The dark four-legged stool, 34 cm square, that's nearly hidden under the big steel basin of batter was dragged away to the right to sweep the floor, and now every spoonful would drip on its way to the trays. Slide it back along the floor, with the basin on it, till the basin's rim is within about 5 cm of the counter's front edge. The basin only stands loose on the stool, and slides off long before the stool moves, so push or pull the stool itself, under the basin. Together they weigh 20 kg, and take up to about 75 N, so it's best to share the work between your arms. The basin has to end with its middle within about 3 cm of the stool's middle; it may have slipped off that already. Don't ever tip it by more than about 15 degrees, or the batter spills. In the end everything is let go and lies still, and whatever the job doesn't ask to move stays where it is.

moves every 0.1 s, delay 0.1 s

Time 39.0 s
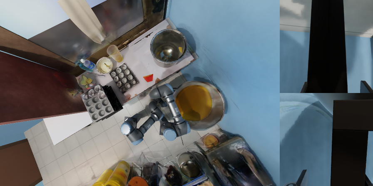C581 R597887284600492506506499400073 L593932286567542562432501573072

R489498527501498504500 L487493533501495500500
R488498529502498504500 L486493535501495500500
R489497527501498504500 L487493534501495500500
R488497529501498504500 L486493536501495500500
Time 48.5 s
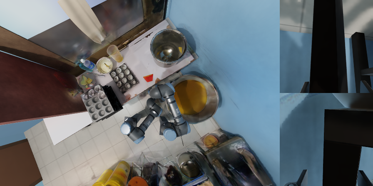C581 R588887307599512505506498400072 L585932310561546565427500568071

L503498498
L502498500
L501498500
L501498501
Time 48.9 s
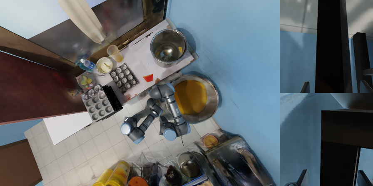C581 R588886307599512505506498400072 L586931309561546565427501568071

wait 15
R501502501 L497499502501499500500
R502504503501500501500 L494498505
R502505505 L493497506
R501506506502500502500 L493497506502499499500
R500504507 L495496506
R500502507 L496496506
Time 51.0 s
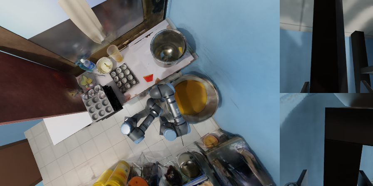C581 R588887308599513506506499400072 L584930311561545566426500568071

R499500507 L497497505
R499499506 L497499504
R499498507 L497499504
R498497508 L497498505
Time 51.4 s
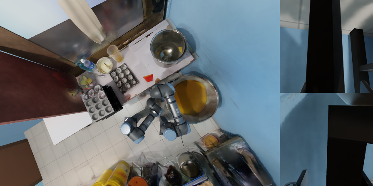C581 R588888308599513505505499400073 L584929312561544566427500568071

R498497510 L497497507
R497496511 L496496509
R497495513 L496496511
R496495514501498500500 L495495514500497500500
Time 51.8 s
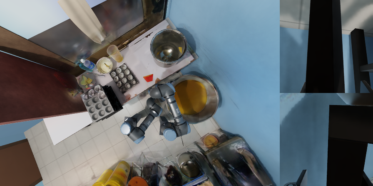C581 R589888308599514504504498400073 L584929312562544565427500569072

R496494515501497500500 L495494516500497500500
R496494516501497500500 L494493516500496500500
R495493517502496500500 L494492517500496500500
R495492518502496500500 L494491519500495501500
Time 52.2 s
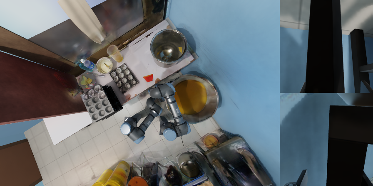C581 R588888309599514505505498400073 L584929313561545565427501568072

R495492521502496499500 L493491521501495501500
R494492522502496499500 L493491522501495501500
R494492524502496499500 L493491524501495501500
R493492526502496499500 L492491525501494501500
